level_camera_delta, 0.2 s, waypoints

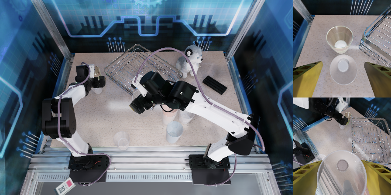R -34 655 385, -53 73 42, 62 0 79, 81. L -322 851 621, -3 71 70, 100 0 4, 92. Camera 961, -1 86 51, 100 1 0

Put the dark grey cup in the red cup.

R571443505503509503488 L500500500500500499501
